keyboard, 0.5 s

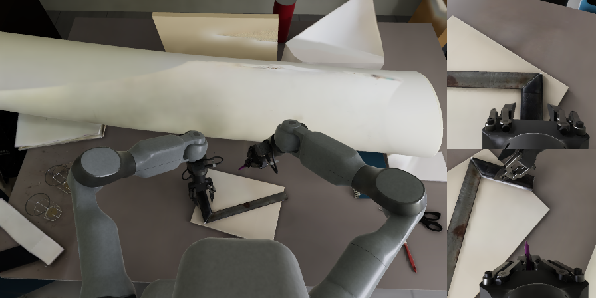R 87 1106 501, -39 92 7, -45 -26 85, 8. L -77 1167 365, 12 89 -45, -96 -2 -29, 57. Camera 1209, 0 89 46, 100 0 0

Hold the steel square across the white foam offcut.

R> x8 L> d1 f12 s6 x6
